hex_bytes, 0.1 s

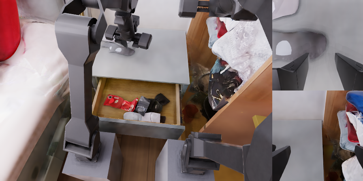R 207 264 442, 9 64 76, 99 -1 -11, 86. L -24 504 562, 10 97 24, 93 -1 -36, 35. Camera 879, 0 84 55, 100 0 0

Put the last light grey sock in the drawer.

80080080080080080000E7FF800829800800800981
